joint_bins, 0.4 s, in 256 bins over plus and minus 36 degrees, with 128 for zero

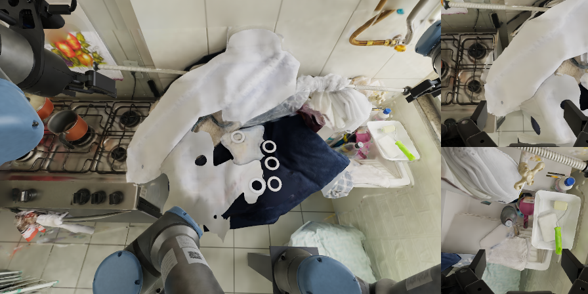R joints -119 -117 -76 -69 91 -42, 560 -699 364, 13 -5 -99, 20 -98 8, 88. L joints -45 -53 -111 -85 70 41, 373 293 576, 48 -1 -88, -2 -100 0, 88. Camera 68 -1 901, 47 2 -88, 2 -100 -1

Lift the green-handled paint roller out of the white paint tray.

94 82 154 134 135 87 255 128 128 128 128 128 128 255
